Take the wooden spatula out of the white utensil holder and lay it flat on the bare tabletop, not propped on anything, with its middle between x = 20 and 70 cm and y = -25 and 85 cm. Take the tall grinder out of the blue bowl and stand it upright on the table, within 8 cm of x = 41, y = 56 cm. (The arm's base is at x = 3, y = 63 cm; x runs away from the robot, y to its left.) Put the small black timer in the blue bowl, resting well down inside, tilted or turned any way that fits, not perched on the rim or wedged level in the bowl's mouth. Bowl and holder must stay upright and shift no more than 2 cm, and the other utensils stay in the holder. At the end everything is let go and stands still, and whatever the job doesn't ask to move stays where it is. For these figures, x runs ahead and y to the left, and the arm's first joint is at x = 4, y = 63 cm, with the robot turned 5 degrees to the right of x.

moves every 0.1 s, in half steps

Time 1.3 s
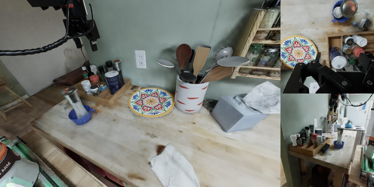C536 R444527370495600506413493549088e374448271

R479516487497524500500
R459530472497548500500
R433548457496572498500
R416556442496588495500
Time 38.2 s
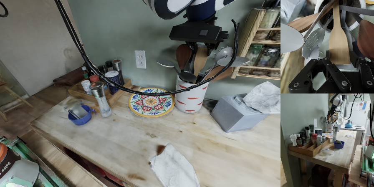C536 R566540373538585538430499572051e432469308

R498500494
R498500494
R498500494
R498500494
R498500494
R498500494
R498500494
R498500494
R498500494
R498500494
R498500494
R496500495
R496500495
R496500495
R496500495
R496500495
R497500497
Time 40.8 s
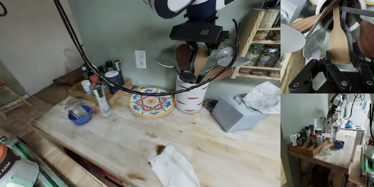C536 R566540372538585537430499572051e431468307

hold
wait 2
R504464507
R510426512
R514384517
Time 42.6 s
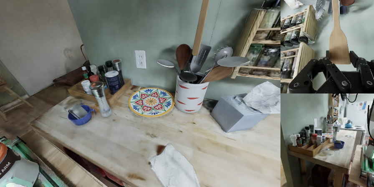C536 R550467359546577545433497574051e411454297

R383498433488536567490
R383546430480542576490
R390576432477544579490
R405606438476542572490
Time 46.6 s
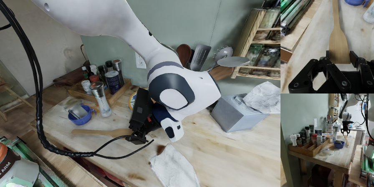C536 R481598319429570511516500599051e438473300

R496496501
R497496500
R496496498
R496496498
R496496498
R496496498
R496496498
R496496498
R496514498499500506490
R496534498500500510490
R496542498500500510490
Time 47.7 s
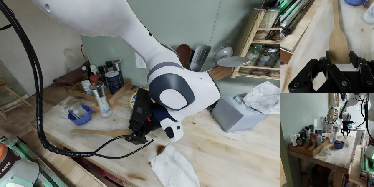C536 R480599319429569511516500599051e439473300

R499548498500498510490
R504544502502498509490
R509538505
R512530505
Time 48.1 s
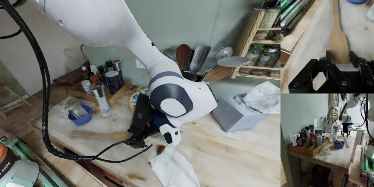C536 R479604318426567511516501599051e441476301

R512524505
R511518504503500500522
R511514504503500500522
R511514504503500500522
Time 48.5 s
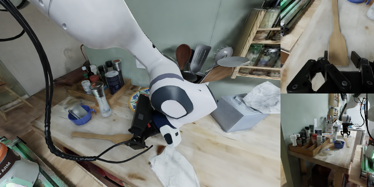C536 R479605318426567511516501599062e442477301

R511514504503498500515
R511514504503498500506
R510514502
R507512502
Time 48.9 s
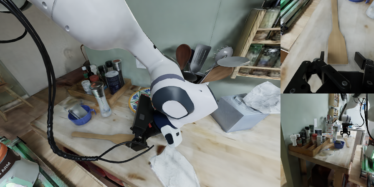C536 R480605319426567511516501599073e443478301

R504508499
R502504499
hold
R499496498
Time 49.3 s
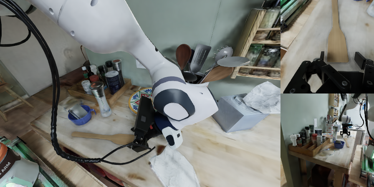C536 R481607319426566511515500599073e444480301

R499494498
R497494500
R497494500
R497496500
R497496500
R497496500
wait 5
R507452499
R516406497
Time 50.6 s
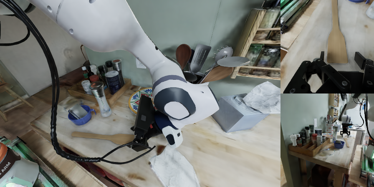C536 R480604319425566512515500599072e443478301

R517356496
R518322493
R511340491
R505370491493502498500
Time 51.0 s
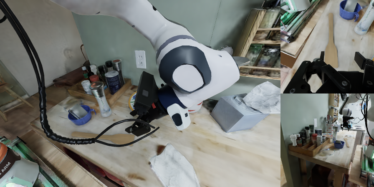C536 R483580320426565514515496599073e436470299

R500428490492502499500
R498474488490500500500
R500504487490500500500
R500516487491500502500
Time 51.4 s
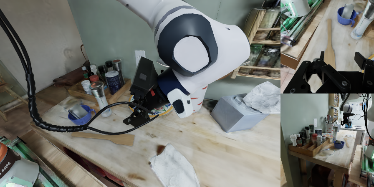C536 R483572320426566514516496599073e432466298

R500516487491500502500
R500516487491500502500
R500516487491500502500
R501512492493500501500
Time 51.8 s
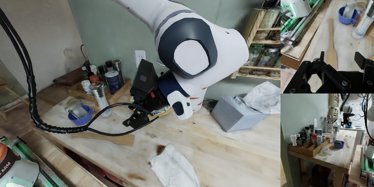C536 R482573319426566513516499599073e433467298

R503506495
R504502499
R506500501
R506500501
R506500501
R505500503
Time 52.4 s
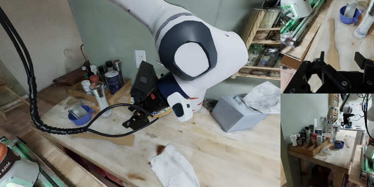C536 R482574318425566512516500599073e433467298

R504500502
hold
hold
hold
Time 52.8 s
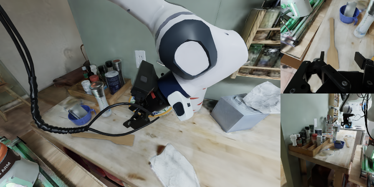C536 R483574318426566512516500599073e433467298

hold
hold
hold
hold
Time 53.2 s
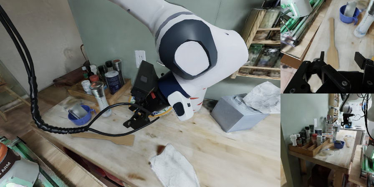C536 R483574318426566512516500599072e433467298

hold
hold
hold
hold
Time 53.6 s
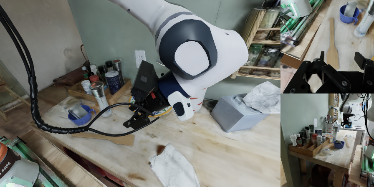C536 R483574318426566512516500599072e433467298

hold
hold
hold
hold
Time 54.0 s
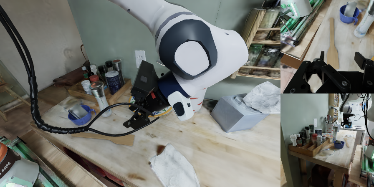C536 R483574318426566512516500599072e433467298

done
